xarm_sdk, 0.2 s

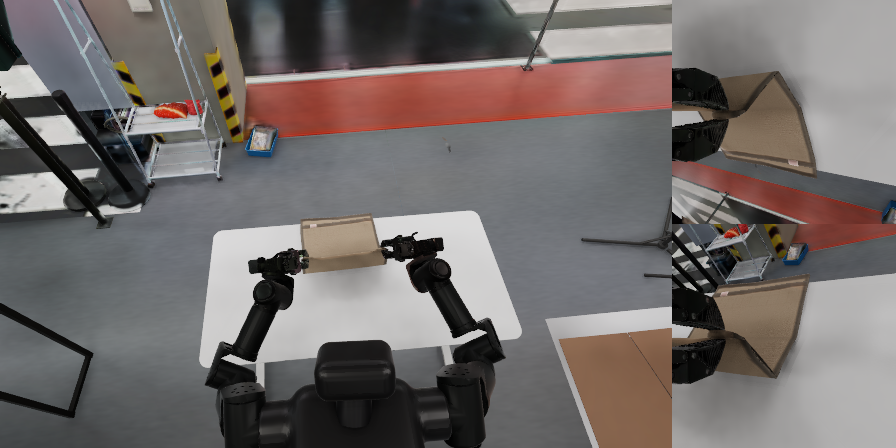R 611 -181 162, 48 37 -79, -84 -5 -54, 9. L 596 107 161, 51 -38 -77, 84 5 54, 9. Camera -103 33 1392, 57 -3 -82, -8 -100 -1
right.set_servo_cartesian([611.1, -181.2, 162.2, -145.9, 16.8, -75.8])
right.set_gripper_position(80)
left.set_servo_cartesian([595.8, 107.1, 161.4, 145.2, 19.9, 79.8])
left.set_gripper_position(81)

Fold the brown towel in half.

right.set_servo_cartesian([633.4, -179.3, 136.7, -147.7, 17.3, -76.2])
right.set_gripper_position(0)
left.set_servo_cartesian([617.6, 107.9, 136.3, 147.3, 20.6, 80.1])
left.set_gripper_position(0)
